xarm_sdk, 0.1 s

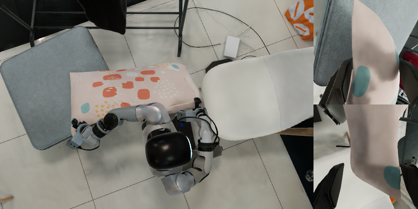R 195 165 622, 5 53 -85, 11 84 53, 77. L -393 204 587, -44 46 -78, -52 58 63, 61. Camera -34 14 1878, 3 16 -99, 98 -21 0
right.set_servo_cartesian([194.6, 165.3, 621.6, 148.0, -1.0, 173.3])
right.set_gripper_position(836)
left.set_servo_cartesian([-393.2, 204.2, 587.0, 140.9, -1.0, -137.6])
left.set_gripper_position(661)

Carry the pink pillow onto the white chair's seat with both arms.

right.set_servo_cartesian([194.5, 165.4, 621.3, 148.0, -0.9, 173.3])
right.set_gripper_position(850)
left.set_servo_cartesian([-393.2, 204.0, 586.9, 140.9, -1.1, -137.6])
left.set_gripper_position(550)
